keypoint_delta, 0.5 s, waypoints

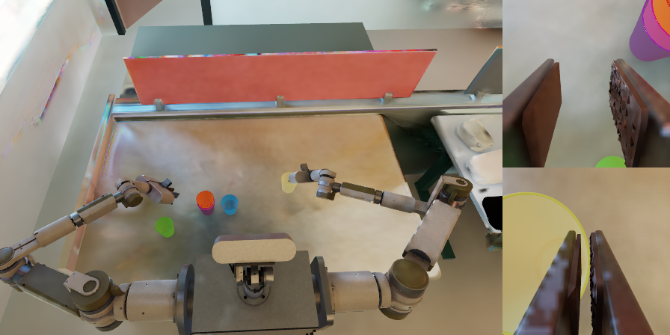R 217 1170 701, -21 86 46, 97 14 20, 4. L -333 1170 622, 35 87 35, 74 -3 -67, 27. Camera 1335, 0 84 54, 100 -1 0

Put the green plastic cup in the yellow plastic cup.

R318458479477500478465499486 L401533459515494418559502435
